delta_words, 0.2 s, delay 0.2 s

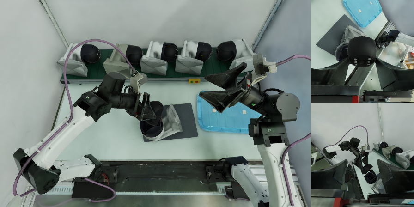R 146 481 345, -87 -26 42, 34 29 89, 86. L -44 688 369, 78 57 25, 56 -48 -67, 73. Camera 951, -2 86 51, 100 2 0

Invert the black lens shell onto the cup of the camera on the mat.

R right 1 down 5 away 5 tipnear 2 cw 1 open 1 L left 5 down 17 away 3 tipaway 6 cw 8 tipleft 21 close 41
